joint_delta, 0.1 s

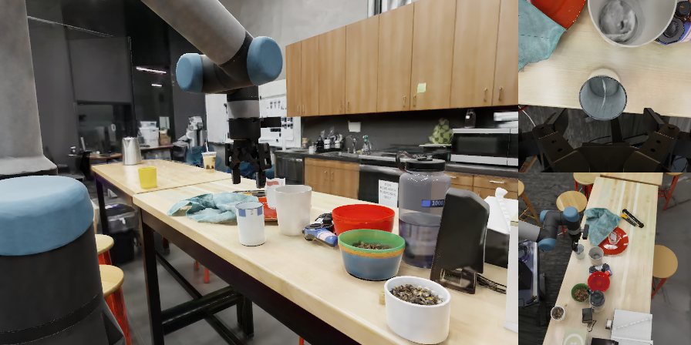R joints -186 -88 119 -121 -90 4, 463 85 151, 0 0 -100, -18 -98 0, 85. Camera -105 -403 291, 77 61 -15, 62 -79 -5

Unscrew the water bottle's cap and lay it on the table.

R500500494507501500501
